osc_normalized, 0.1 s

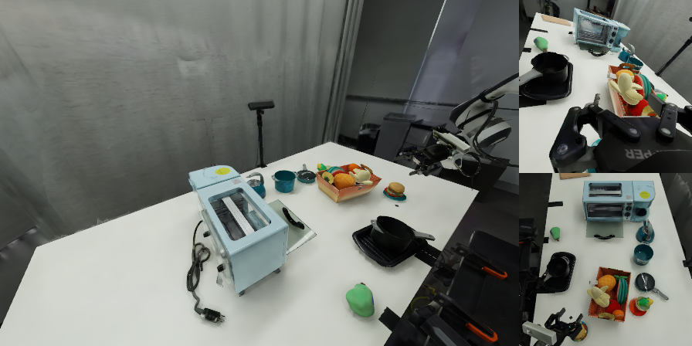R 473 -349 193, 48 78 -39, 87 -39 30, 89. Camera 284 561 587, 70 -50 -51, -59 -81 -2

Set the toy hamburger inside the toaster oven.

[-0.024, -0.065, -0.060, 0.020, 0.044, -0.037, -1.00]
